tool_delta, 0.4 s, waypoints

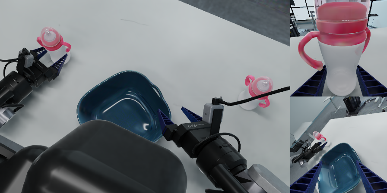R 71 797 222, -48 40 78, 81 54 23, 80. L -296 982 487, 62 13 77, 78 1 -63, 60. Camera 1037, 0 95 31, 100 0 0

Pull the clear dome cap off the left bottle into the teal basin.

R500499505500497502501 L571549535481502532460
